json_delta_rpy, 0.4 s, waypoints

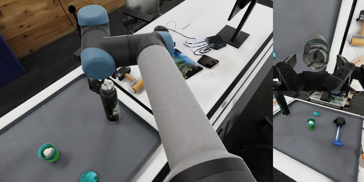R 522 -233 273, 1 0 -100, 18 -98 0, 85. Camera 153 2 812, 39 -44 -81, -74 -67 0

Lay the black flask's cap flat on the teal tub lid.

{"arm": {"position": {"x": 0.4, "y": -0.1, "z": -3.9}, "rotation": {"roll": 0.0, "pitch": 0.4, "yaw": 0.0}, "grip": 0.50}}
